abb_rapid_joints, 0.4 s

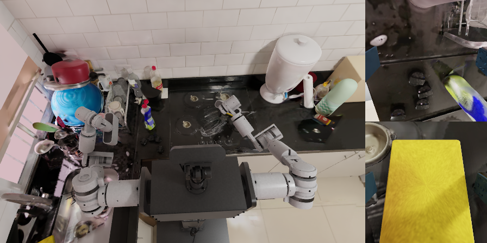R joints -45 89 56 -68 -14 87 62, 637 -318 52, 56 -39 -73, -57 -82 1, 94. L joints 35 72 -72 -104 144 -132 62, 407 414 154, 29 -1 -96, 96 -3 29, 94. Camera -170 41 1221, 52 -1 -86, -5 -100 -2
T_ROB_R: MoveAbsJ [-45.0,88.8,56.3,-68.0,-14.1,86.6,61.9], vmax, fine, tool0;
T_ROB_R: g_MoveTo 93.5;
T_ROB_L: MoveAbsJ [35.3,72.0,-71.7,-103.8,144.5,-132.0,61.8], vmax, fine, tool0;
T_ROB_L: g_MoveTo 94.0;

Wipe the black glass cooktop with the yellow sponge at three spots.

T_ROB_R: MoveAbsJ [-45.6,88.8,56.4,-65.5,-14.6,83.6,62.6], vmax, fine, tool0;
T_ROB_R: g_MoveTo 93.7;
T_ROB_L: MoveAbsJ [35.7,71.9,-71.7,-104.0,144.5,-131.8,61.8], vmax, fine, tool0;
